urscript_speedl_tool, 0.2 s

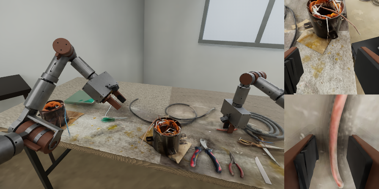R 466 484 572, -1 100 1, 0 -1 100, 30. L -93 291 510, 71 68 -17, -24 0 -97, 50. Base. Camera 503, 0 44 90, 100 -1 0

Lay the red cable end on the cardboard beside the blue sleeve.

speedl(in_tool([0.000, 0.000, 0.000, 0.00, 0.00, 0.00]), a=5) # right
rq_move(255) # right
speedl(in_tool([0.000, 0.000, 0.000, 0.00, 0.00, 0.00]), a=5) # left
rq_move(75) # left
set_base([0.000, 0.000, 0.00])
